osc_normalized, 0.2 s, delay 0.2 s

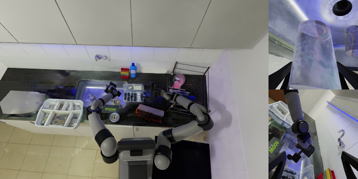R 415 -63 313, 17 98 -3, 77 -12 63, 88. L 593 250 54, 45 44 -78, -81 56 -15, 67. Camera -92 -3 1282, 47 0 -88, -4 -100 -2

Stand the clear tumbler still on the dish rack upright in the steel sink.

[0.000, 0.000, 0.000, 0.000, 0.000, 0.000, -1.00, 0.081, 0.009, -0.154, 0.000, -0.008, 0.002, -0.23]
